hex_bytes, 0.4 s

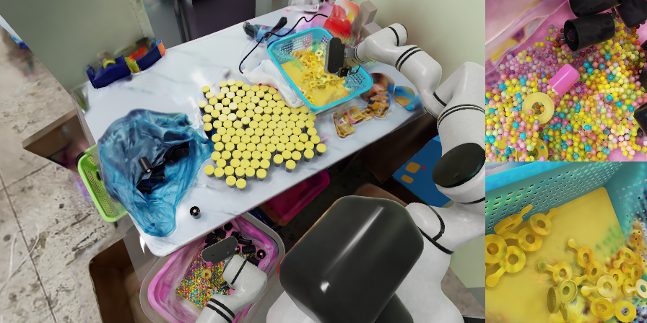R 342 707 739, -2 81 58, 2 -58 81, 26. L -26 929 43, -7 100 0, 89 7 45, 33. Camera 838, 0 89 45, 100 0 0

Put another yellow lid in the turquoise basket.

B5748347FB3C86FA5799F9B680C33B6A6954BB1A96
